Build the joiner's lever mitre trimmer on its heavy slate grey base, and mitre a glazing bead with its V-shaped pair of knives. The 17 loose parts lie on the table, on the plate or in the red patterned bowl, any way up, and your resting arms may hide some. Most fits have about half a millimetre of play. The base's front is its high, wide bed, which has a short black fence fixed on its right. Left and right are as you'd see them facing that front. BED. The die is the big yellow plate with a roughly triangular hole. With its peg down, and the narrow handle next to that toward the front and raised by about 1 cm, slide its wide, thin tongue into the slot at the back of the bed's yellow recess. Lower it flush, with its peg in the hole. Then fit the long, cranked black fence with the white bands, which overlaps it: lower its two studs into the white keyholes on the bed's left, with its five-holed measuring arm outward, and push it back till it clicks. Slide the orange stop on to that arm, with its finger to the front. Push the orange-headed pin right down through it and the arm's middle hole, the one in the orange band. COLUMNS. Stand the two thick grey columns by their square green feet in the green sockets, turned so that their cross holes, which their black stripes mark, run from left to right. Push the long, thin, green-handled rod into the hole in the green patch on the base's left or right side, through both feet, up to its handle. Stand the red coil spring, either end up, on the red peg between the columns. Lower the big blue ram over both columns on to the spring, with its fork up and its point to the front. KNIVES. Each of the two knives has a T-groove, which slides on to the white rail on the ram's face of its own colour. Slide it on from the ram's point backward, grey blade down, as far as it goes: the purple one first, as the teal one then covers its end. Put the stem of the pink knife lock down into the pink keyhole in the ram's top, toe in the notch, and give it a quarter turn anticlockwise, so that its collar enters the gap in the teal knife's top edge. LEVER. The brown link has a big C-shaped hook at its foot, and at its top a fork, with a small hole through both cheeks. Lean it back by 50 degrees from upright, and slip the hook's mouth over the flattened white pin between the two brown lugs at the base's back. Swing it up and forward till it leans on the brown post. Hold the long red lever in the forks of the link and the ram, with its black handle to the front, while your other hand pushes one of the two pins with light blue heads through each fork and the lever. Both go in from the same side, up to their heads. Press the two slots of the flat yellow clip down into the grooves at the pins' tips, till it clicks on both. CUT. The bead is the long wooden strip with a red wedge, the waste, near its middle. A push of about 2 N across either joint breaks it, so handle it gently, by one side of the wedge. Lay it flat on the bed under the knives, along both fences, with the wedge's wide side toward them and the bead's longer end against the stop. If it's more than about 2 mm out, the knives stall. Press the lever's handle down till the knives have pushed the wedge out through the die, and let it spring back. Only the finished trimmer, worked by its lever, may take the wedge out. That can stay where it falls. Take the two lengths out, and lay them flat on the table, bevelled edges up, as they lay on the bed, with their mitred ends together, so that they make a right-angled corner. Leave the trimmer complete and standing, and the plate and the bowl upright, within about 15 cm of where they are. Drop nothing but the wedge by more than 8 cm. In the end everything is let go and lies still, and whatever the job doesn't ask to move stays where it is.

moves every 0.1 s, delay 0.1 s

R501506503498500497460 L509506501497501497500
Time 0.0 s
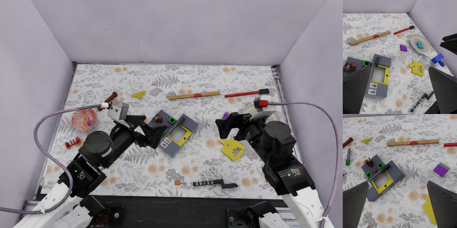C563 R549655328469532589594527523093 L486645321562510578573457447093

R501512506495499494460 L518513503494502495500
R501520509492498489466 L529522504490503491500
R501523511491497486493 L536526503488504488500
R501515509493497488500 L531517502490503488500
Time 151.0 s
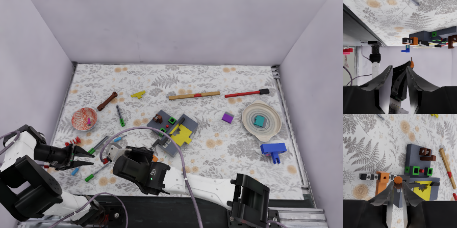C563 R469691312465559573545442568011 L423696301564577499501500600022

R484470509516516530490
R486473507515516531490
R489478505514516531490
R492483504513516531490
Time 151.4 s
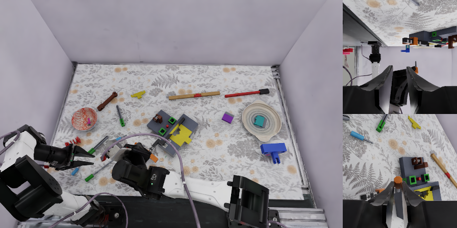C563 R465686315464540584564445553011 L423696301564577499501500600022

R496490502512516530490
R499494501511517530490
R503496499510516530490
R506497497509516531490
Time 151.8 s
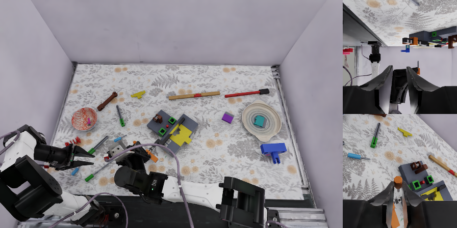C563 R464686317469523592581455538011 L423696301564577499501500600022

R509499496507515530490
R510500495506514529490
R511501494505512526490
R512502493504511524490
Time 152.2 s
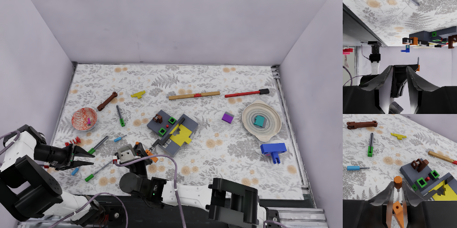C563 R467688317478510597593471524011 L423696301564577499501500600022

R512503493504509521490
R511503493503508519490
R511504493502507517490
R510504492502506515490
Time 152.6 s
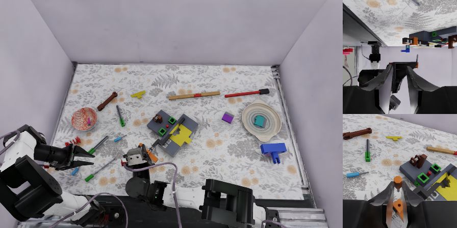C563 R470691316485504599598484515011 L423696301564577499501500600022

R509504492502505513490
R509506492501504512490
R507508493501503509490
R506508494501502508490
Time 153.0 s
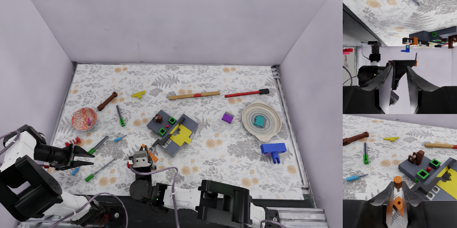C563 R472692315490501599599493510011 L423696301564577499501500600022

R503506494501501506490
R502508494500500504490
R501508494500500503490
R501507494500499503490
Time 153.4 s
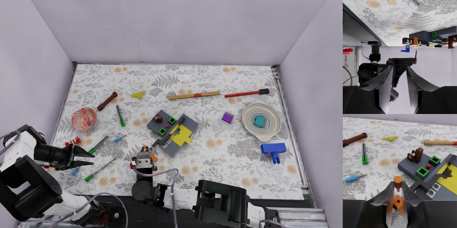C563 R473694315491500600600496509011 L423696301564577499501500600022

R501509494
R501509494
R501507494
R501505494
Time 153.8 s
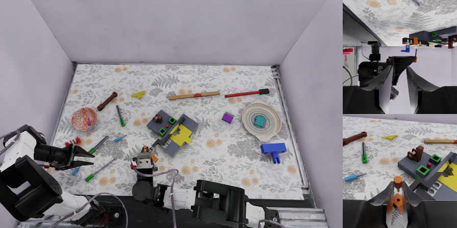C563 R473696315492500600600497508011 L423696301564577499501500600022

R501504494
R500503494
R500503494
R500503494
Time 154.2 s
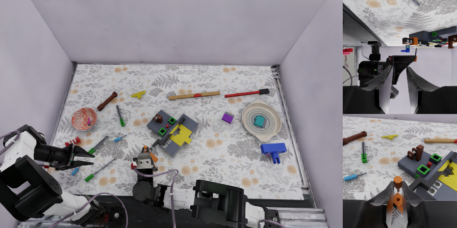C563 R473696315492500600600497508011 L423696301564577499501500600022

R500503494
R500501496
hold
hold
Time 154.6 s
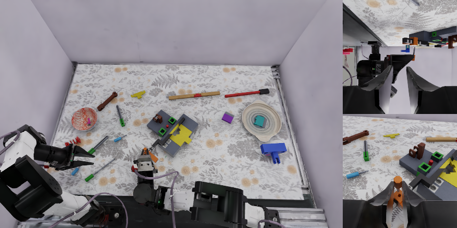C563 R473697313490500600600499510011 L423696301564577499501500600022

hold
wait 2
R502500502499501498490
R502501503498501497490
R502501504497501495490
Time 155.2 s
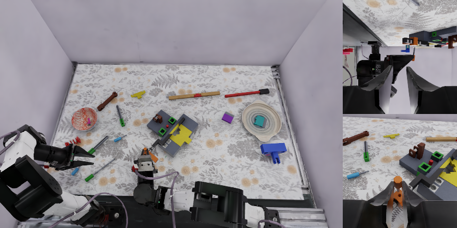C563 R473697313491500600600499509011 L423696301564577499501500600022

R502499504496501494490
R501496504496501494490
R501495503495500493490
R499490503495500495490
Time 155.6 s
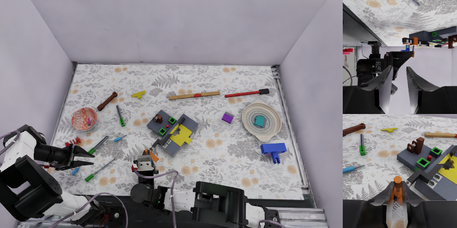C563 R474700313491504600599495509011 L423696301564577499501500600022

R499490503495500494490
R499491504495499494490
R499491504495499494490
R500491504495499494490
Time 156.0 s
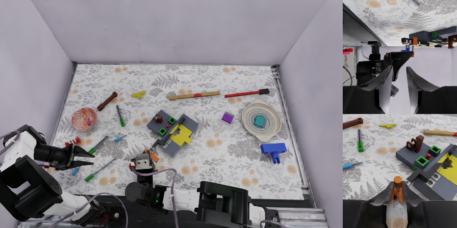C563 R474700313492508599599491509011 L423696301564577499501500600022

R500492504495499494490
R501492504496499495490
R501492503497499496490
R501491503498499497490
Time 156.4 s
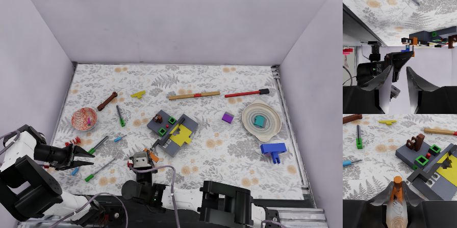C563 R473700313492512599599488509011 L423696301564577499501500600022

R501491503498500497490
R501491503498500497490
R501492503
R502492503
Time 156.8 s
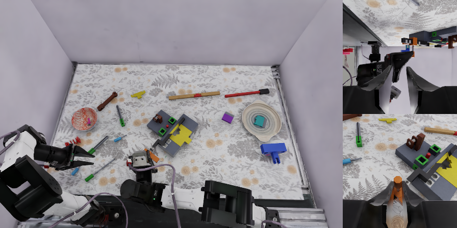C563 R473700313492514599598485510011 L423696301564577499501500600022

R502492503
R501493502
R501494502
R501495502
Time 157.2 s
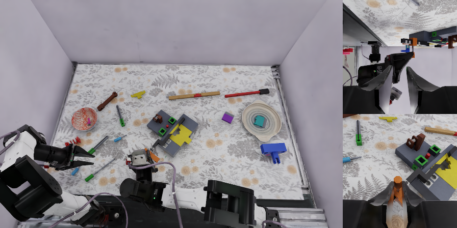C563 R474699314491516598598484512011 L423696301564577499501500600022

R501496502
R501497501
R501497501
R500497501
R500497500
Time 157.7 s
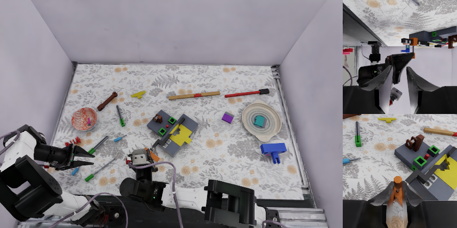C563 R474699314492515598598484511011 L423696301564577499501500600022

R499498500
R498499499
R497499499
R497500499
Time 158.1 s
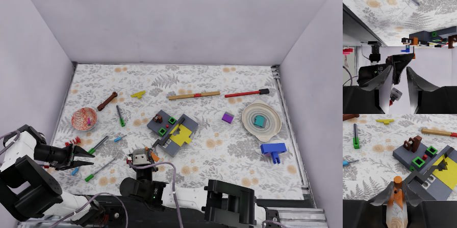C563 R474698314493514599598485509011 L423696301564577499501500600022

R498500499
R498501499
R498501499
R498501499
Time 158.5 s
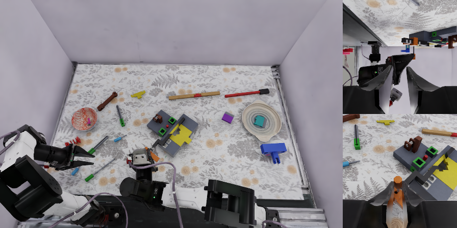C563 R474698314493514599599485509011 L423696301564577499501500600022

R499501499
R500501499
R501501500
R502501500500499501490
R503501500
R504502500
R505504500
R505507500500500497490
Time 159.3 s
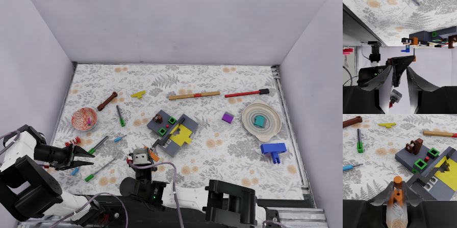C563 R473696314493513599599489509011 L423696301564577499501500600022

R506510500499500496490
R506510500499500496490
R506510500499500496490
R505509500499500497490
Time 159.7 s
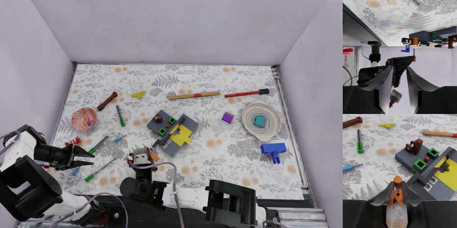C563 R474696314493513599599489509011 L423696301564577499501500600022

R503506500
R501505500
R500505500
R500505500
R500506500
R500506500
R500507500
R500507500
R500508500
R499508500
R499508500
R499508500
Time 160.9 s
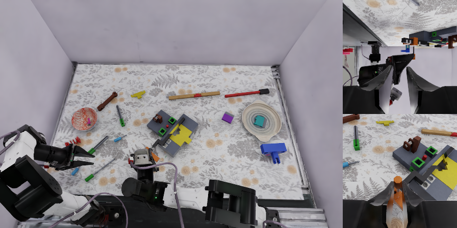C563 R475698314493513599599487509011 L423696301564577499501500600022

R499509500
R498509500
R498508500
R498508500
R498508500
R498508500
R498507500
R499506500
R499505500
R500505500
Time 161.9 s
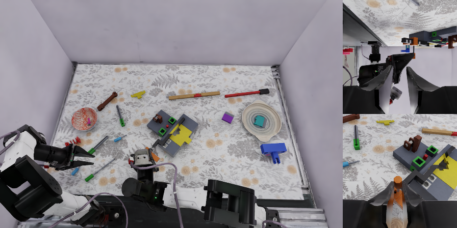C563 R475699314493513599599487509011 L423696301564577499501500600022

R500505500
R500505500
R500504500
R500504500
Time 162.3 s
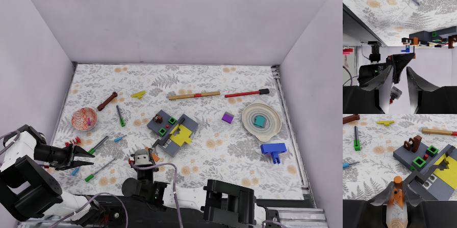C563 R475699314493513599599488508011 L423696301564577499501500600022

R500505499499499497490
R501506499499499497490
R501507498499498496490
R502507498499498495490
R501508497499498495490
R500507495499498495490
R500507496499498495490
R499507497499498495490
R500507499499498495490
R500507500499499495490
R501507501499499495490
R501507501499499495490
R502507500499498495490
R503507499499498495490
R503507498499498495490
R503507496499498496490
R502507495499498495490
R502507495499498495490
R502507495499498495490
R501507495499498495490
R501507496499498495490
R501507496499498495490
R500507497499498495490
R499507497499498495490
R500507498499498495490
R501507499499499495490
R502507499499498495490
R502507499499498495490
R502507499499498495490
R502507499499498495490
R502507499499498495490
R502507499499498495490
R502507499499498495490
R502507499499498495490
R502507499499498495490
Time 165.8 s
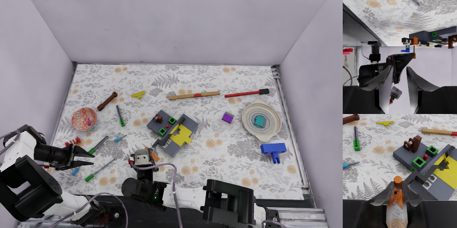C563 R475699315494513599599488508011 L423696301564577499501500600022

R502507499499498496490
R501504499499499498490
R500500500500500500490
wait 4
R500499500
R500498500
R500496499499499499490
R500495499
R500495499
R500495499
R500495499
R500495499
R500495499
R500494499
R500494499
R500494499
R500494499
R500494499
R500494499
R500494499
R500494499
R500494499
R500494499
R500494499
R500494499
R500494499
R500494499
R500494499
R500495499
R499496498500499501490
R499496498
R500496498
R500497498
R500497498
R500497498
R500497499
R500497499
R500497499
R500497499
R500497499
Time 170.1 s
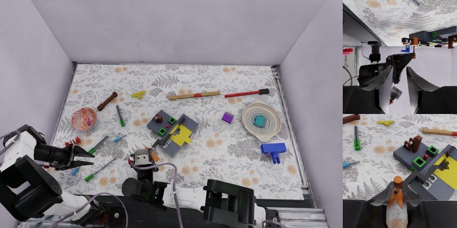C563 R475699314493513599599488509011 L423696301564577499501500600022

R501497500
R501497500
R501497501
R501498500
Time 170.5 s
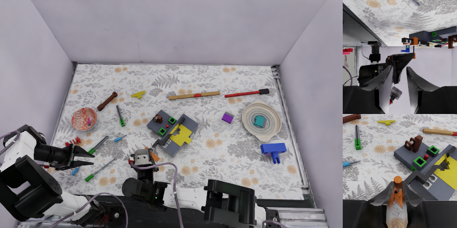C563 R475699314492513599599488510011 L423696301564577499501500600022

R500498501
R500498500
R500498500
R500498500
R500498501
R500498501
R500498500
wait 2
R500498501
R500498501
R500497500
R500496500500500500490
R500496500
R501496500
R500496500
R500496500
R500496500
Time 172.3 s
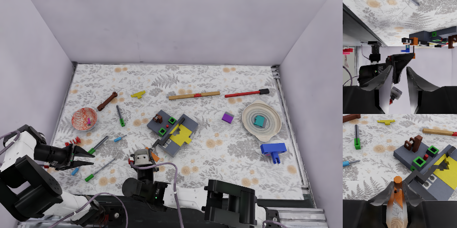C563 R475699314492514599599487510011 L423696301564577499501500600022

R499496500
R499496500
R499496501
R498496501
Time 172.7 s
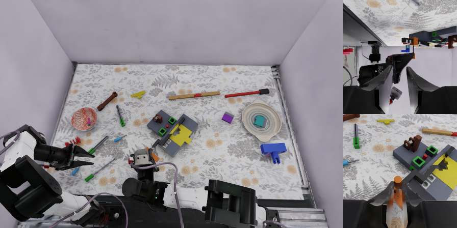C563 R475698314492514599599486510011 L423696301564577499501500600022

R498496500
R498497500
R498497500
R499497501
R498498500
R498498500
R498498500
R499498500
R499498500
R499499500
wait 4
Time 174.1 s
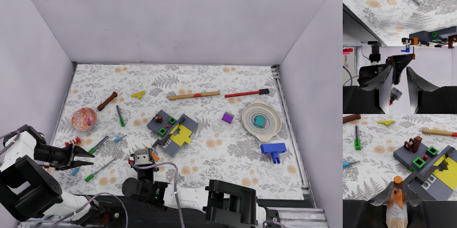C563 R475698314492514599599487510011 L423696301564577499501500600022

hold
hold
R501500501
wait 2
R500501500
R500502500
R500503500
R500504500
R500505500
R501506500
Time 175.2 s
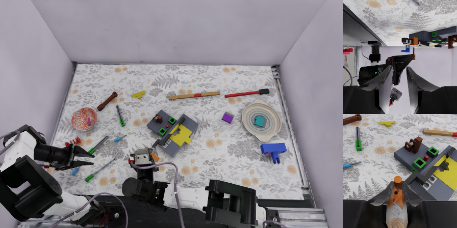C563 R475697314492513599599488510011 L423696301564577499501500600022

R501507500
R501508500
R501509500
R502509500
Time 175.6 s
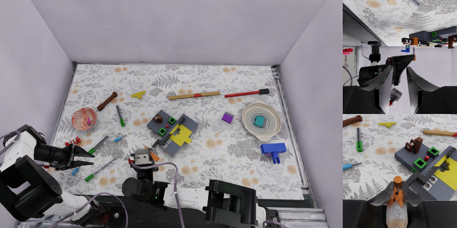C563 R474697314492513599599489510011 L423696301564577499501500600022

R502510500
R502511500
R502512500500500497490
R502512499500500497490
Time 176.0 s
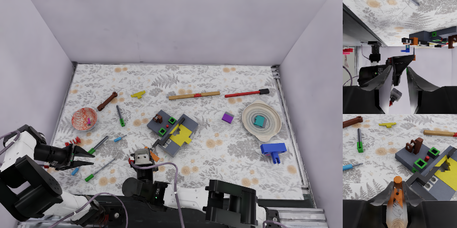C563 R474697314492513599599490510011 L423696301564577499501500600022

R502512499500500496490
R503513500500500495490
R504513500500500495490
R504514500499500495490
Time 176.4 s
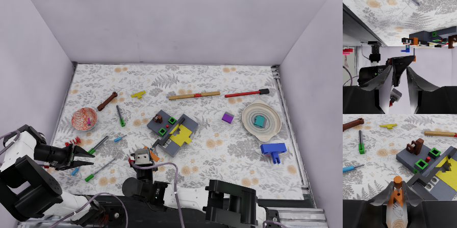C563 R474696314491512599599492510011 L423696301564577499501500600022

R504514500499500495490
R505513500499500495490
R504510499499500496490
R502505499
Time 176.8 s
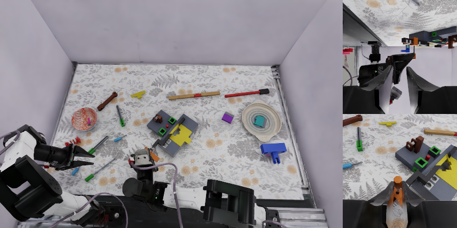C563 R474699314491513599599489510011 L423696301564577499501500600022

R501502500
R502502500
R501502500
hold
hold
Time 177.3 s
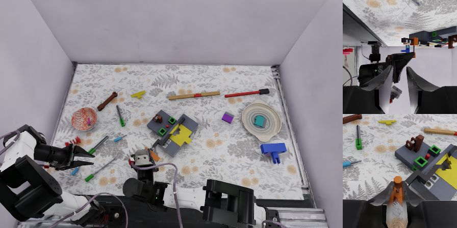C563 R474699314491513599599488510011 L423696301564577499501500600022

hold
hold
hold
hold
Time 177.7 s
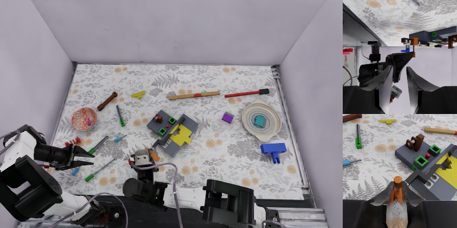C563 R474700314491513599599488511011 L423696301564577499501500600022

R501502500
R500504500
R500504500
R500507501
R500510501
R500510501
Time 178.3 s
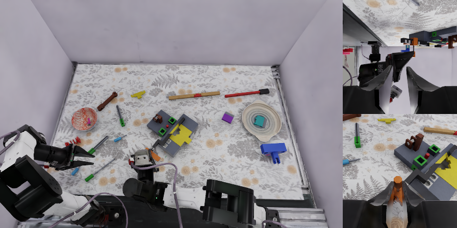C563 R475700314492514599599487510011 L423696301564577499501500600022

R499512500
R500500500500500500490
hold
hold
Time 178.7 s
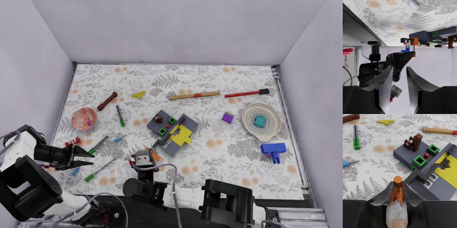C563 R475700315493512599599488508011 L423696301564577499501500600022

hold
R501504500499499498490
R502507500499499496490
R503510499498499494490
R504513499498498493490
R505516499498498492490
R506519499497498490490
R504519497497497491490
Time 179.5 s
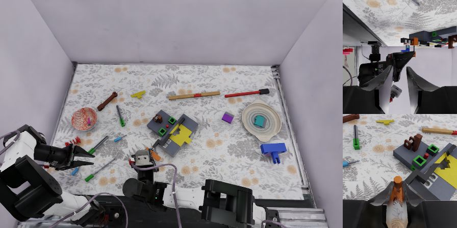C563 R475700315493512599599488508011 L423696301564577499501500600022

R501518494497496492490
R499517494497495493490
R498517494497495495490
R499516498497496495490
R499515499497496496490
R501515501497497495490
R503515502497498494490
R504516501497498493490
R506517500497498492490
R506518499497498491490
R505518497497497490490
R503517496497497492490
R501517496497496493490
R500513496498497495490
R500509498498498497490
R499505499499498499490
R499502500499499500490
R499502500
R499503499
R499502499
R498502499
R498502500
R498502499
R498502499
R498502499
R499505500
R499508500
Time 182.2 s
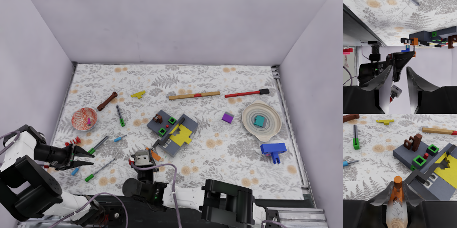C563 R475700315493513599599488508011 L423696301564577499501500600022

R499509500
R499512499
R499516499
R499516499
R499519499
R499522499
R499522499
R500524499499498498490
R499526498498497496490
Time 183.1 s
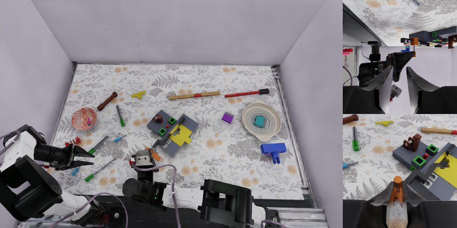C563 R475700315495511599599489506011 L423696301564577499501500600022

R500500500500500500490
R500500500500500500490
R500500500
hold
R500503500499499499490
R501506500498498497490
R502509500498498495490
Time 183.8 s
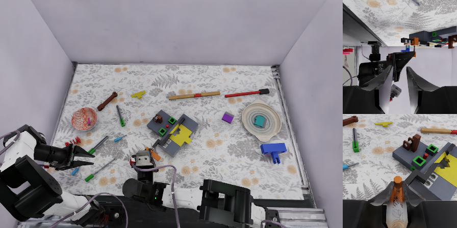C563 R475700315495511599599490506011 L423696301564577499501500600022

R503512499497497493490
R504514499497496491490
R506517499496496490490
R506520498496495488490
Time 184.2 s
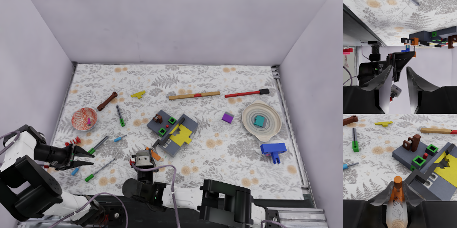C563 R475700315495511599599490506011 L423696301564577499501500600022

R507523498495495487490
R505523495496494488490
R502522493496493489490
R499521492496493491490
